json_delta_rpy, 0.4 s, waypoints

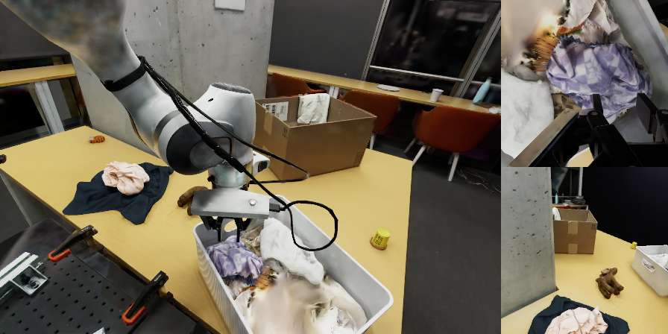R 504 -195 172, -1 -2 -100, -52 85 -1, 40. Camera 173 -428 619, 74 42 -53, 53 -84 7

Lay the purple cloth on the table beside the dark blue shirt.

{"arm": {"position": {"x": 0.0, "y": -22.4, "z": -12.4}, "rotation": {"roll": 1.2, "pitch": -0.5, "yaw": 0.7}}}
